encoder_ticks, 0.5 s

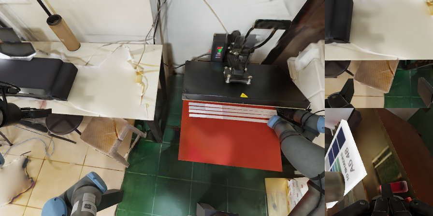R joints -118 -155 -77 -10 133 18, 732 -696 75, 62 44 -65, -31 -63 -71, 0. L joints -44 -55 -110 -86 71 39, 373 428 575, 46 -1 -89, 4 -100 3, 87. Camera 195 -122 1183, 36 12 -92, 14 -99 -7
706,288,1169,1932,3557,2247,0,1547,1427,791,1075,2851,2496,87

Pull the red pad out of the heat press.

677,331,1058,1977,3570,2213,1,1547,1427,791,1075,2851,2496,87
